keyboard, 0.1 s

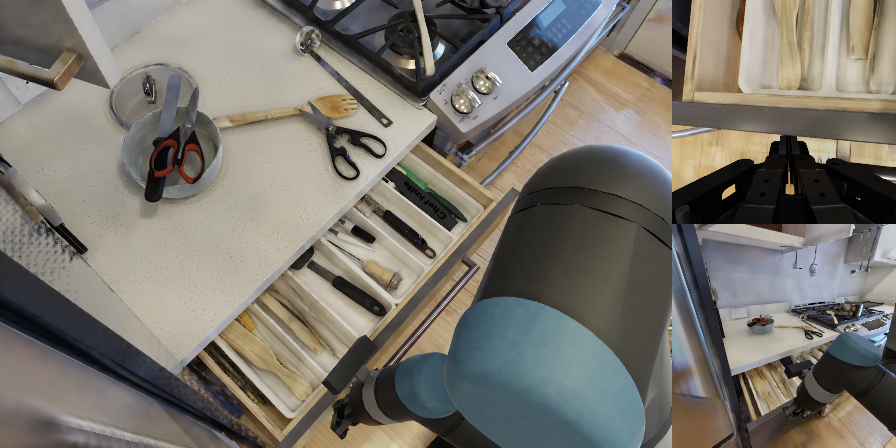R 11 926 123, -38 93 3, 60 22 76, 1. Camera 865, 0 89 45, 100 0 0

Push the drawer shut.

> a15 f1 w14 i2 j2 x1
